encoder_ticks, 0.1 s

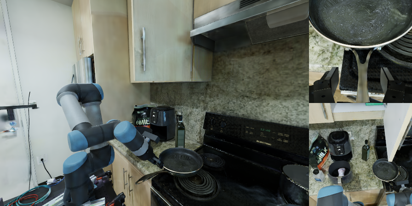R joints -263 -106 129 -112 -52 -91, 323 -306 171, 61 8 -79, 13 -99 0, 51. Camera -30 -754 568, 60 78 -15, 79 -61 -1
-950,842,3516,770,1456,1011,51

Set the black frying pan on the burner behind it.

-959,847,3529,759,1474,999,51
